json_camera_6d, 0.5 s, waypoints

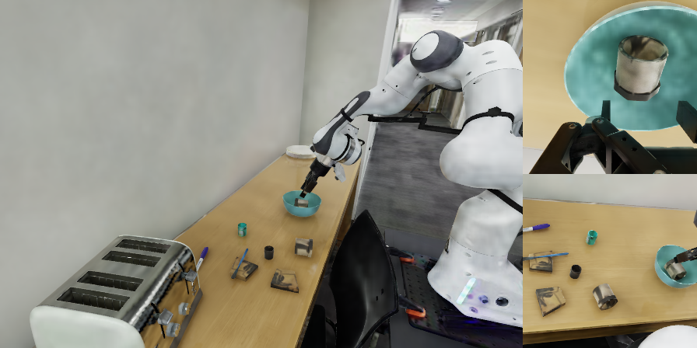R 181 79 1198, -46 77 44, -19 40 -90, 68. Camera 607, 2 -93 -37
{"arm": {"position": [0.181, 0.079, 1.198], "rotation": [0.870, 0.493, 0.034, -0.190, 0.397, -0.898], "gripper": 0.068}}

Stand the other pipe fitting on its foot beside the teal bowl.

{"arm": {"position": [0.175, 0.112, 1.222], "rotation": [0.873, 0.487, 0.025, -0.196, 0.398, -0.896], "gripper": 0.068}}
